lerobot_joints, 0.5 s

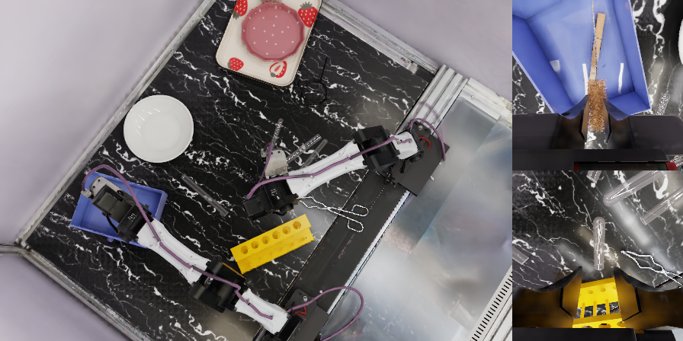R joints 59 125 103 -73 19 105, 231 34 66, 24 -23 -94, -71 -71 0, 49. L joints -1 132 118 -48 0 0, 531 304 93, 46 -1 -89, -2 -100 0, 19. Camera 162 221 1494, 11 -15 -98, -82 -58 0
{"right_j1.pos": 58.7, "right_j2.pos": 124.6, "right_j3.pos": 102.9, "right_j4.pos": -72.9, "right_j5.pos": 18.9, "right_j6.pos": 104.5, "right_grip.pos": 57, "left_j1.pos": -0.9, "left_j2.pos": 132.0, "left_j3.pos": 117.9, "left_j4.pos": -48.4, "left_j5.pos": 0.0, "left_j6.pos": 0.5, "left_grip.pos": 22}

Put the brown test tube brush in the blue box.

{"right_j1.pos": 58.4, "right_j2.pos": 126.1, "right_j3.pos": 98.5, "right_j4.pos": -67.4, "right_j5.pos": 18.8, "right_j6.pos": 105.2, "right_grip.pos": 57, "left_j1.pos": -0.9, "left_j2.pos": 133.0, "left_j3.pos": 110.6, "left_j4.pos": -39.3, "left_j5.pos": 0.4, "left_j6.pos": 1.1, "left_grip.pos": 0}
